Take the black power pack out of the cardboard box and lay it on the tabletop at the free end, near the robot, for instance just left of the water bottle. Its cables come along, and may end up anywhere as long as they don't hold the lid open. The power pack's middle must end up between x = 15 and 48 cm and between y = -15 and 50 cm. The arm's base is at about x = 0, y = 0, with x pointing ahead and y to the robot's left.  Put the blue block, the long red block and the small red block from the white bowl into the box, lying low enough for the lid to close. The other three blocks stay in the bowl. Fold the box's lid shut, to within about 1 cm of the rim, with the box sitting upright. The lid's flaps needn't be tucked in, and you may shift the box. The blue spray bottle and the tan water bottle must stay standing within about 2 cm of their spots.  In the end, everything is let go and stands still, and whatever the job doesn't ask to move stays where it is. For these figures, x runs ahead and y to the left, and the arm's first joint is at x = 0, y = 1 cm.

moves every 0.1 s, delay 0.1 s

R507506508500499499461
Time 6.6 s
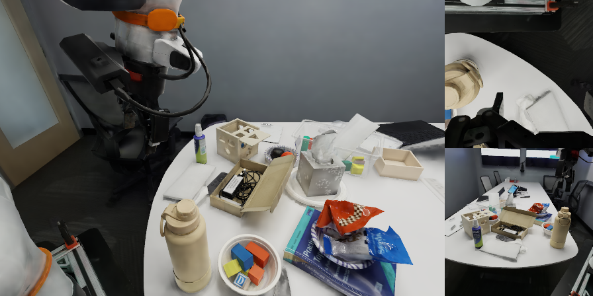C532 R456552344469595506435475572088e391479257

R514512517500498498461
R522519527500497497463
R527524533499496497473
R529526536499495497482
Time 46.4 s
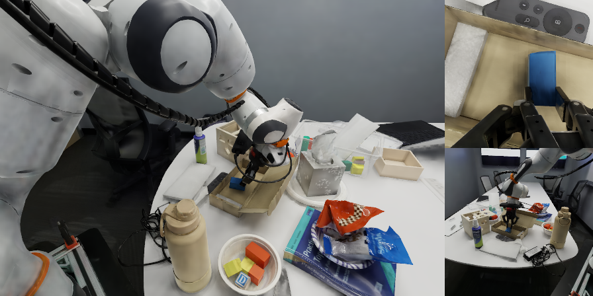C532 R516635408462592511528500596037e474503332

R498500499499500500530
R497499500500500500521
R497499500500500500513
R498499500
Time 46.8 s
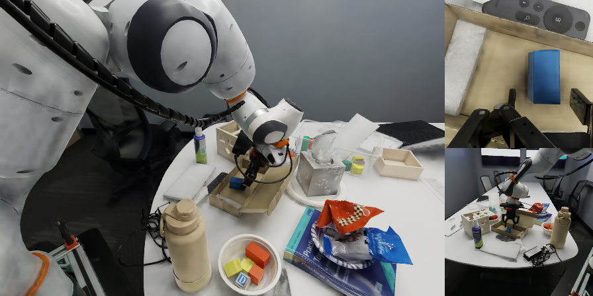C532 R516635407462592511528500596067e474503332

R498499499
R498499499
R498499499
R498499499
R499498500
R499498500
R499498500
R501488499
R503478498
R503464491500495499500
R501454482500490497500
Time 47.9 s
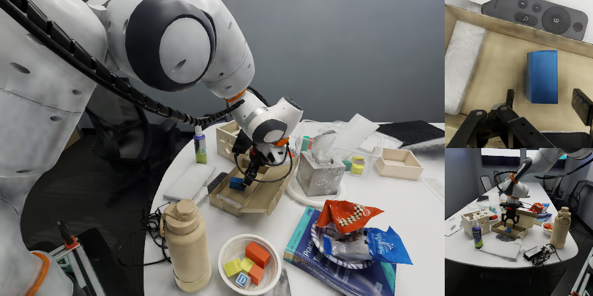C532 R517633408463592511527499596066e473501331

R498447469500483496500
R496443458500478494500
R495451449500476494500
R494459444500475494500
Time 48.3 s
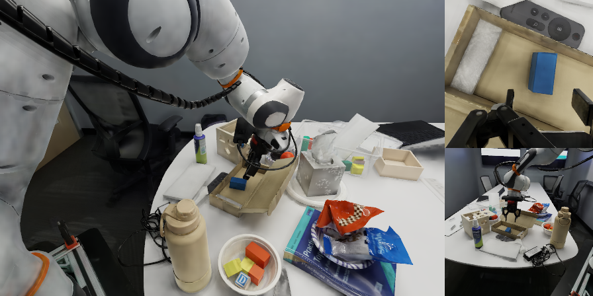C532 R518620404467594508513496599066e468493327

R493473451499481496500
R494484449499482496500
R495492447499481495500
R497496450500482495500
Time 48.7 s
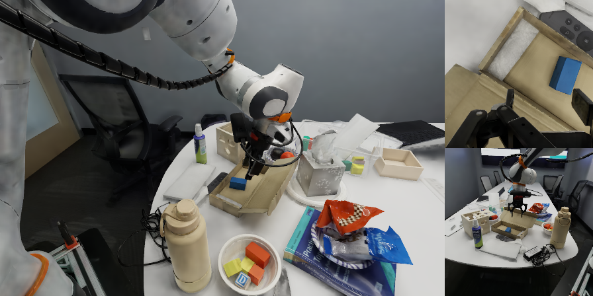C532 R516612392471596503493495600066e461484320

R499498449501482494500
R500499447501481494500
R501499450501482494500
R501498448501482493500
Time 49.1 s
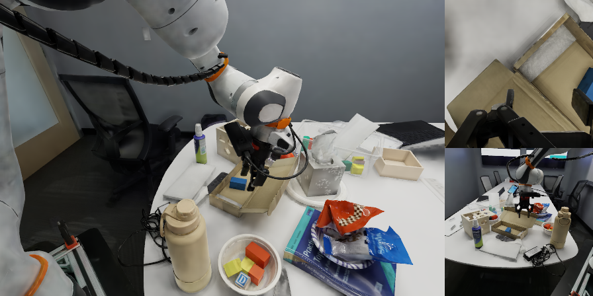C532 R516613377476597499474494596066e457479315

R501498447502481493500
R500497451502482493500
R500497449501482493500
R500497448501481493500
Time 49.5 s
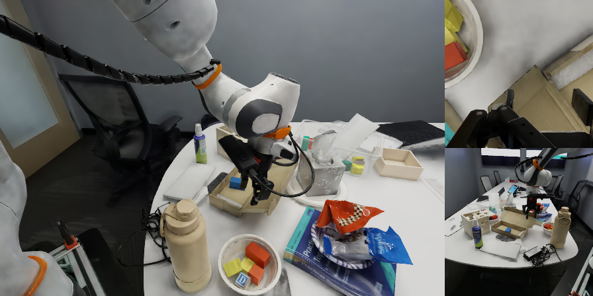C532 R515614363481598498458494590066e452475310

R501497451501482493500
R502497450502481493500
R504497449502481493500
R505497452501482493500
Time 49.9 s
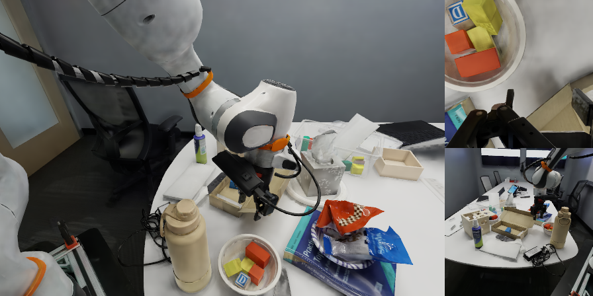C532 R515614352487599497444495583066e448473305

R506498455501483493500
R506499461501484494500
R507500466501486495500
R507500471500488495500
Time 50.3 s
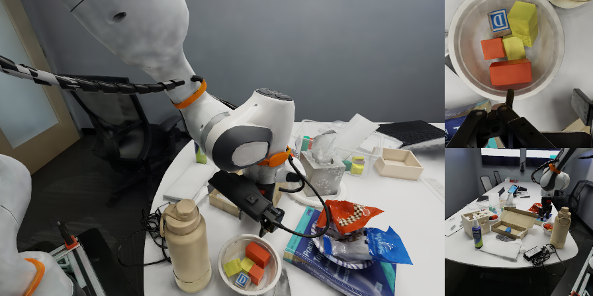C532 R516615340493600497432497574066e444471301

R507499476500490496500
R506501482500493497500
R506503487500495498500
R506504490500496498500
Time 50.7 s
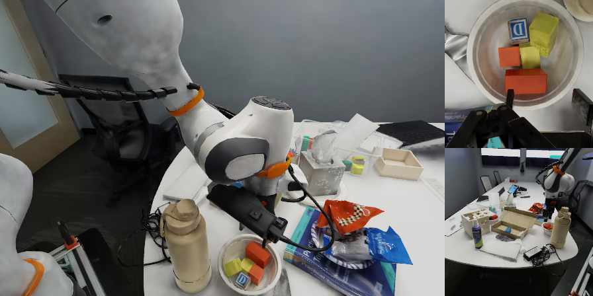C532 R516617334496600498427498568066e443470300

R507506491499496498500
R507507492499496498500
R508509492499496499500
R508508493499497499500
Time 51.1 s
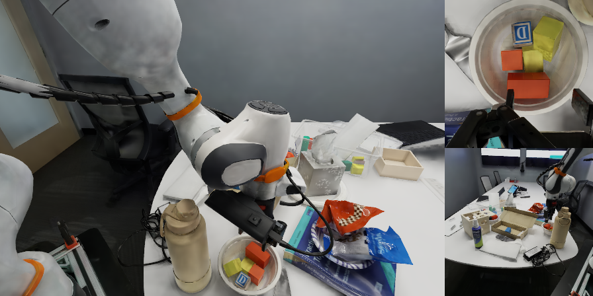C532 R516618333497600498425499567066e443470300

R509506493
R509505494
R509503495
R509503495
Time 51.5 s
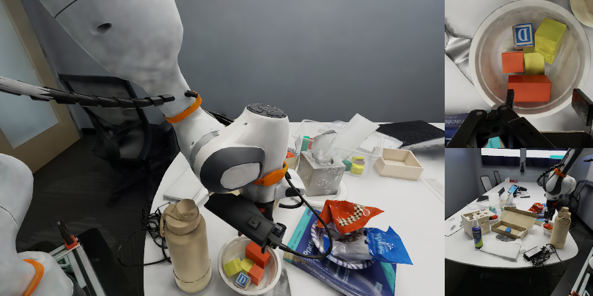C532 R516619332497600498425499566066e444470300

R509503495
R509503496
R507502498
R506501500
